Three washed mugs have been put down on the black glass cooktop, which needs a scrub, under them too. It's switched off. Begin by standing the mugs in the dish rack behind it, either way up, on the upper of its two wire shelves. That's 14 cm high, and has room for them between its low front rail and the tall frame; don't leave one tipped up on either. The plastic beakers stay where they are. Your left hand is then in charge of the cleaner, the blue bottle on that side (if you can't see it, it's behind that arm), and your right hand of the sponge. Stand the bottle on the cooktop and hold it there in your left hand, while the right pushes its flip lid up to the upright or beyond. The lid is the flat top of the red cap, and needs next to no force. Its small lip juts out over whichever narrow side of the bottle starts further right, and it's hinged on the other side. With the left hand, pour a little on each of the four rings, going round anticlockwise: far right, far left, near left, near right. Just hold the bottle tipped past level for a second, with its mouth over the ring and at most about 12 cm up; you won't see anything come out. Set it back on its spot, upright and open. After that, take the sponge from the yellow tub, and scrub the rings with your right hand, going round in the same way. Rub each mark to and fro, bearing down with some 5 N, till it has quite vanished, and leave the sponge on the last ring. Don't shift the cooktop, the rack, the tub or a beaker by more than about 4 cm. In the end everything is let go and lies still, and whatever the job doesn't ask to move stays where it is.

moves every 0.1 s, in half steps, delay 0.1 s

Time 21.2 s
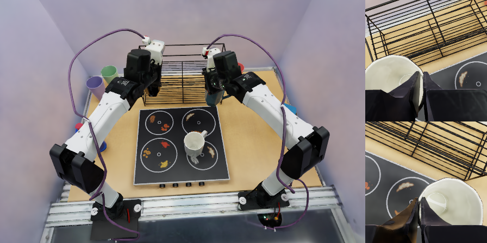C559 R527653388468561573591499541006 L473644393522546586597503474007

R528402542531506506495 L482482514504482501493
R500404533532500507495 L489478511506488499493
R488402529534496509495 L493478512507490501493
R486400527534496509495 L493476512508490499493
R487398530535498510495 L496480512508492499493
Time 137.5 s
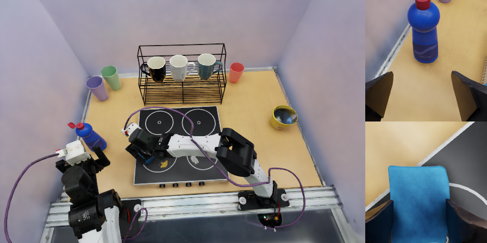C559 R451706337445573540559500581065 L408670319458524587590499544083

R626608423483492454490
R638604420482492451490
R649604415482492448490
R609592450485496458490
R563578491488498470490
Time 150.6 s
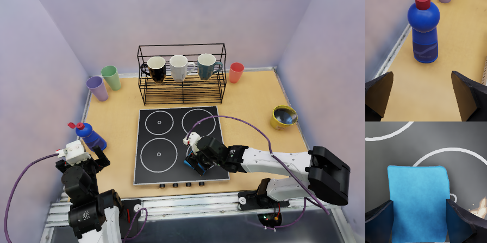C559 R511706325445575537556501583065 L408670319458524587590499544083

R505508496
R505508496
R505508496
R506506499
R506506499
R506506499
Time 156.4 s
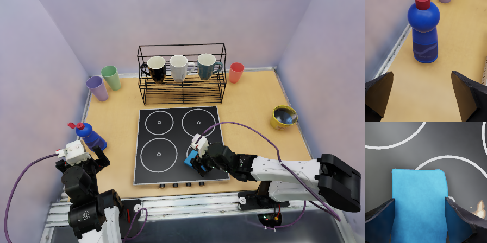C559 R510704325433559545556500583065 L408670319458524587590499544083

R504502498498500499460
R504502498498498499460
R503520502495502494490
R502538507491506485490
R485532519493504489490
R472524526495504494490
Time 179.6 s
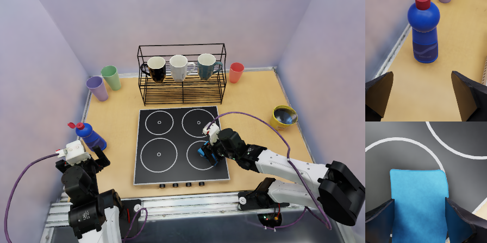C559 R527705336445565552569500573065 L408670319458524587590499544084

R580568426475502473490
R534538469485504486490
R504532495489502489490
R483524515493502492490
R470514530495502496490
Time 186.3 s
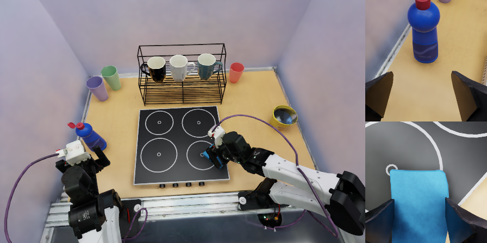C559 R530705334451570551572499570065 L408670319458524587590499544084

R440510547507494508490
R489546501492494494490
R536580460480494480490
R567588430476494476490
R591596406471494472490
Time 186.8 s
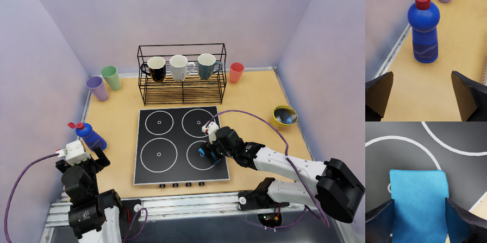C559 R527705337450569552571499570065 L408670319458524587590499544084

R606598392470494470490
R616598383466494466490
R572572424477494477490
R523542470490494490490
R492534497493494492490
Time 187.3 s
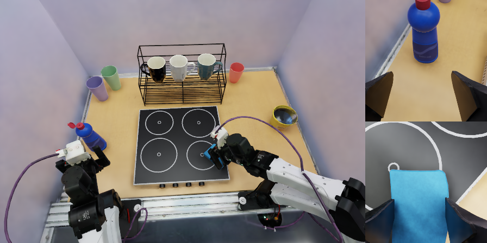C559 R533704332448567554571499570065 L408670319458524587590499544084

R474526518497494498490
R459514534
R446508544504496505490
R442508546505494506490
R443510547507494508490
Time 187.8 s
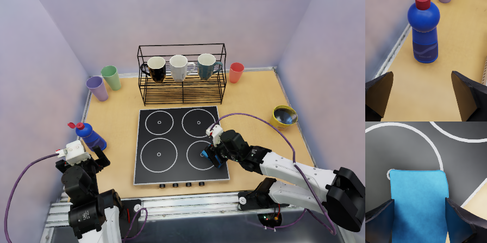C559 R529705335451571551571499570065 L408670319458524587590499544084

R490544503494494495490
R536580460480494480490
R567588430476496476490
R592596407471496472490
R606598392469494468490
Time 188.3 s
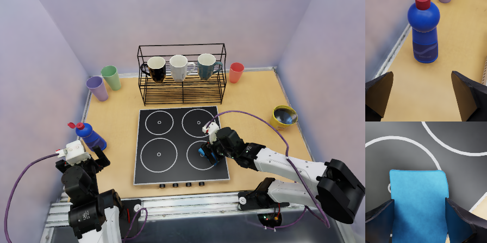C559 R527705337449568552571499570065 L408670319458524587590499544084

R616598383466494466490
R594586401467494467490
R568570426472496471490
R527534458482496481490
R495492491495496496490
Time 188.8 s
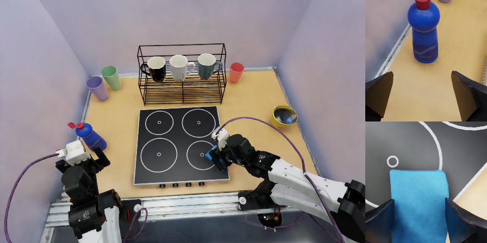C559 R534705330449568552571499570065 L408670319458524587590499544084

R458468508502492504490
R425446528509488512490
R400454531509482512490
R390468534507478511490
R405482525505480509490
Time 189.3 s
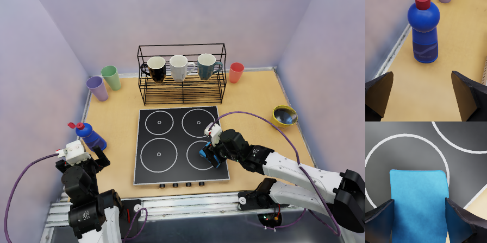C559 R523699334445567550567499574065 L408670319458524587590499544084

R420490519504480508490
R445490508504484508490
R462490503505486506490
R476492499504488505490
R481496498505490504490
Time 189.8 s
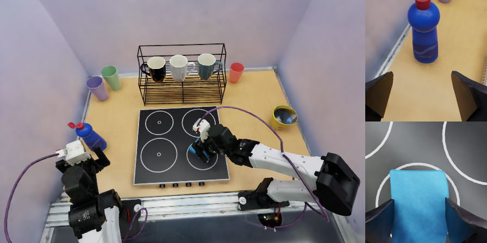C559 R515698337442566548564500577065 L408670319458524587590499544084

R484496498503490502490
R484496498503490502490
R487498497503492502490
R490500497502494501490
R494500498
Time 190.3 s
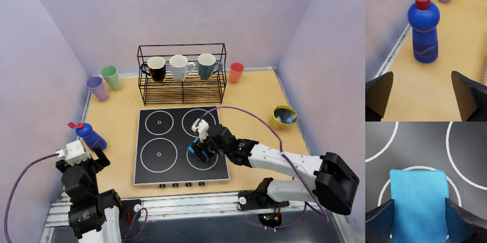C559 R513697336439564547561499580065 L408670319458524587590499544084

hold
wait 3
R502514501
R502528501
R502540501497502498490
R507552498495502496490
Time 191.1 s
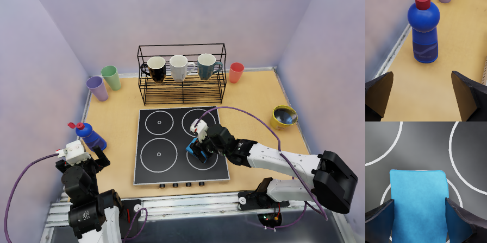C559 R511698338438563547560499580065 L408670319458524587590499544084

R512550494495502494490
R516542489495502494490
R515528491495502496520
R515524491497502498520
R516526489495502496519
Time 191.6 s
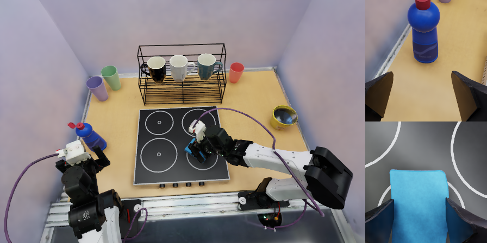C559 R511701338438563547560499580083 L408670319458524587590499544084

R519528489495502496500
R519526489495502494500
R512516494
R504502498
hold
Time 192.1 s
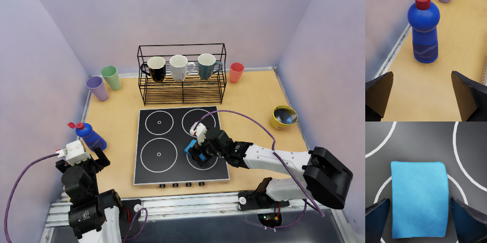C559 R513704337440566546560499580084 L408670319458524587590499544084

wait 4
R508476493
R513448490
R526406480505498509500
R532368474512496517500
R542360469518494526500
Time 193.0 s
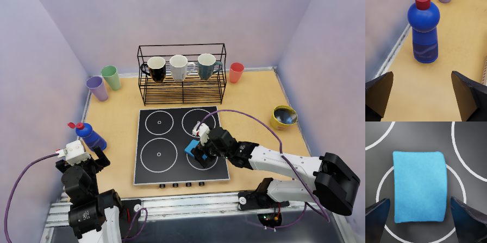C559 R518693333437562547560500580084 L408670319458524587590499544084

R547374466519490525500
R541410466514490518500
R535438471511490511500
R519466482505490504500
R508480493503492500500
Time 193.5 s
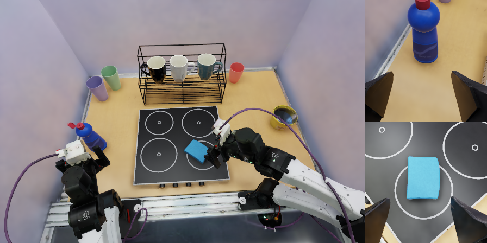C559 R524678327428549550558501582084 L408670319458524587590499544084

R500486500503494500500
R496484502503496500500
R495480504504496501500
R494482505504496501500
R494478505506496502500
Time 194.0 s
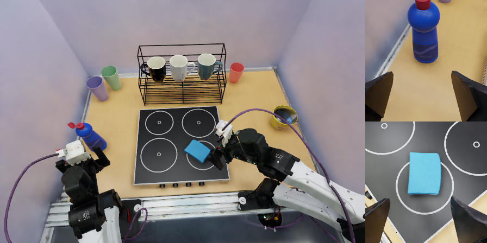C559 R525678326428550548556501583084 L408670319458524587590499544084

R495480506506498502500
R496488505
R499494504
hold
hold
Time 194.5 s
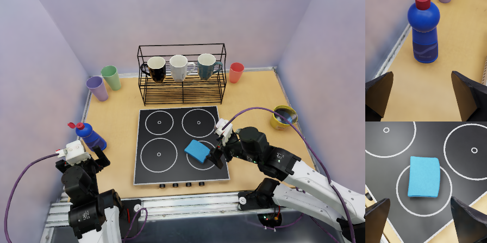C559 R525676327427548549556500583084 L408670319458524587590499544084

hold
hold
hold
hold
hold
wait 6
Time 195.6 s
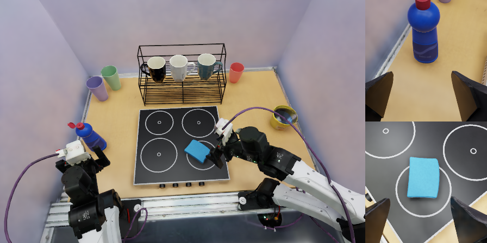C559 R525676327427548549556499583084 L408670319458524587590499544084

hold
hold
hold
hold
hold
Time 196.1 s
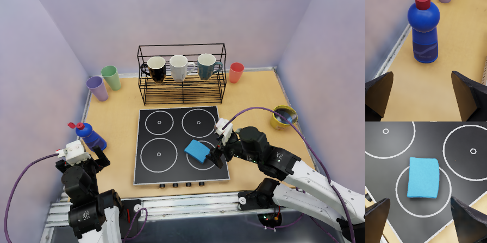C559 R525676327427548549556499583084 L408670319458524587590499544084

done
